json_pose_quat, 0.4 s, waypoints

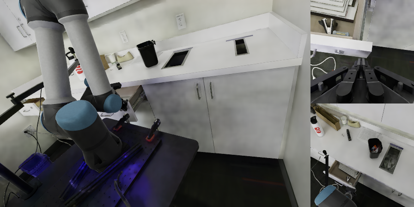R 301 189 -72, 38 15 -91, 35 -94 0, 1. Camera -154 -511 371, 62 60 -51, 52 -80 -30
{"arm": {"position": [0.301, 0.189, -0.072], "rotation": [0.039, -0.962, -0.173, -0.206], "gripper": 0.001}}

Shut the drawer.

{"arm": {"position": [0.317, 0.193, -0.073]}}
